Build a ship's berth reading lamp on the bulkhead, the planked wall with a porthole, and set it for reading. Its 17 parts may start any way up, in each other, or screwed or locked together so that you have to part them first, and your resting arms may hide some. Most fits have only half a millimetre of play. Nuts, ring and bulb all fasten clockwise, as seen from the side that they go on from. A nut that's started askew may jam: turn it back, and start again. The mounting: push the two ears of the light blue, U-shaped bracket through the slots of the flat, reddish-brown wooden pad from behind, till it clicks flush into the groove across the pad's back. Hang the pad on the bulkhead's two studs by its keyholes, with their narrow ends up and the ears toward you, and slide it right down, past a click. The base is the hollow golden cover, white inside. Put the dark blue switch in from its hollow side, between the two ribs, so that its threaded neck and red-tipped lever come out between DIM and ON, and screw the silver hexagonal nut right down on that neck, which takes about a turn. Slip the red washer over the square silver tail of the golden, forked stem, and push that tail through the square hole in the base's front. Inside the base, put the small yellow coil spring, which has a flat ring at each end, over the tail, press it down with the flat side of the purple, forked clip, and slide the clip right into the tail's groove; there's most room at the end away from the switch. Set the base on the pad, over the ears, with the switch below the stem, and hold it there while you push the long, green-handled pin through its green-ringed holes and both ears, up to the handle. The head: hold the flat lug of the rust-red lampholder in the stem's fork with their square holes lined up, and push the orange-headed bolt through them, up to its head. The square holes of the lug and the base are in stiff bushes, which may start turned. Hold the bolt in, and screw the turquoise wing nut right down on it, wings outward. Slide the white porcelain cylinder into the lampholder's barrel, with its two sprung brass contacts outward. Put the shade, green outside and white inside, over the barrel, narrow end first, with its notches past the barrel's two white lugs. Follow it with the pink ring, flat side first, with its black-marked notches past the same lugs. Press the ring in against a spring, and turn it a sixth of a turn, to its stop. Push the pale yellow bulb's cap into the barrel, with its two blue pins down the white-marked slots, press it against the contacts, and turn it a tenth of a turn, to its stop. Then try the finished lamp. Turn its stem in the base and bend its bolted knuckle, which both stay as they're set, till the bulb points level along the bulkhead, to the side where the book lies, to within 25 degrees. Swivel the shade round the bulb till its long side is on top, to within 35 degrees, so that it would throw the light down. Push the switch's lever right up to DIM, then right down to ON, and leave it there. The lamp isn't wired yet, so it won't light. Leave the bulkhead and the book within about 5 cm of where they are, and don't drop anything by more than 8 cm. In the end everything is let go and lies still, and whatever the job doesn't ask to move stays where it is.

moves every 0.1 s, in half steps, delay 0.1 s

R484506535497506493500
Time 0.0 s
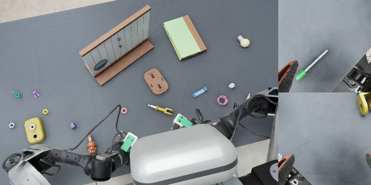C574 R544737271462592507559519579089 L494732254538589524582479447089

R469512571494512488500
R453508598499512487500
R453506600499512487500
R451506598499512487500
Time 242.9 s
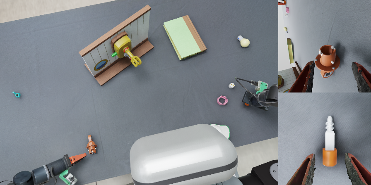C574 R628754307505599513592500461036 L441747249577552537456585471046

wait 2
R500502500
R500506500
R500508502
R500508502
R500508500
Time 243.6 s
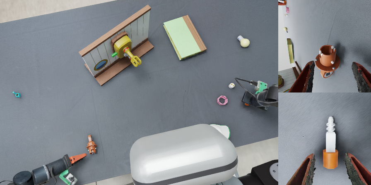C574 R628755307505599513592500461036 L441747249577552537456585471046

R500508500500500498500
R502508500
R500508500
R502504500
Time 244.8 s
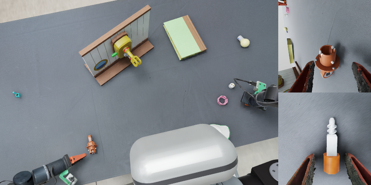C574 R628757307506599513592500461022 L441747249577552537456585471046

R500498498500500500478
R500498500500500500484
R502498500500500500484
R500498500500500500484
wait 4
L482472533520510511484
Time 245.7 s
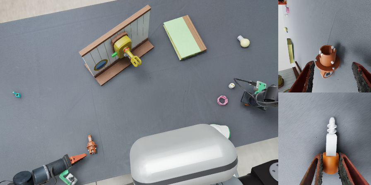C574 R628756307506599513592500461017 L441747249577552537456585471046

L465442564540518521484
L457424580549522528491
L458422577549524528500
L468424571549526528500
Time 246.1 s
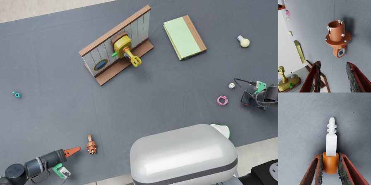C574 R628756307506599513592500461017 L436738259574554540442582497031

L477426566547528527500
L485430558545530527500
L494434552543532526500
L500442545541534526500
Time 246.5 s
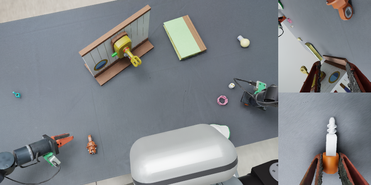C574 R628756307506599513592500461017 L431724271572556541431562537031

L503446540539538527500
L508456537537540529500
L510462535535540528500
L511470531532540530500
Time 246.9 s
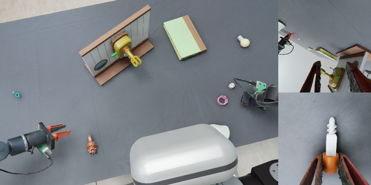C574 R628756307506599513592500461017 L431717276571561536434539564031

L512474529532540532500
L515480526528542531500
L516484522526544531500
L516490522523546532500
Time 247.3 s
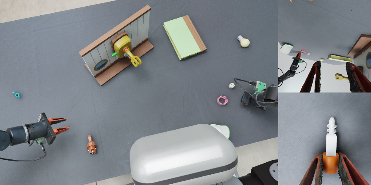C574 R628756307506599513592500461017 L431715280565570529450511586031

L516494522523546532500
L516500522521546534500
L514504520519546533500
L514506522519546533500
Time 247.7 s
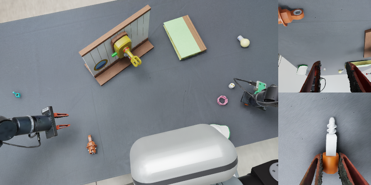C574 R628756307506599513592500461017 L432716283554582520479490597031

L514508522517546535500
L514512520515548534500
L516512520513548532500
L515518516511548533500
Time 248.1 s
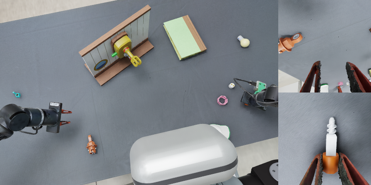C574 R628756307506599513592500461017 L432720286536592514519479596031

L517522514511548533500
L520524511509550531500
L523526507507550530500
L526532502505552530500
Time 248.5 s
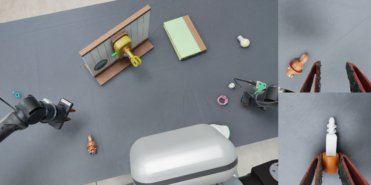C574 R628756307506599513592500461017 L433724289516598512554482582031

L532538495506554528500
L537546482503554523500
L538552468499554520500
L540558441496550516500
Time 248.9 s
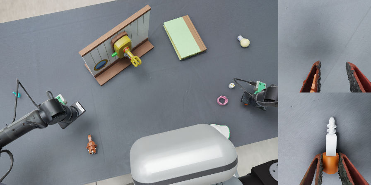C574 R628756307506599513592500461017 L437733287500599512583493556031

L541562419494544509500
L533558399487540501500
L527552391484538498500
L510530430490522498500
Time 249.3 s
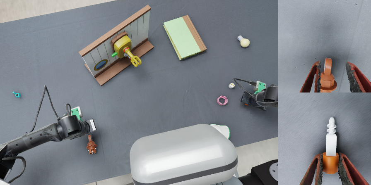C574 R628756307506599513592500461017 L444744270499600506596499528031

L503512470496506499500
L499500496
hold
L502496500
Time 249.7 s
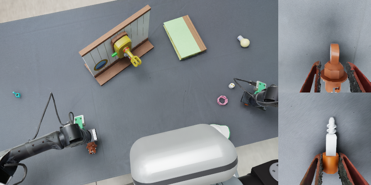C574 R628756307506599513592500461017 L444746266499600504597500526031

hold
hold
hold
hold
L502482535505480487516
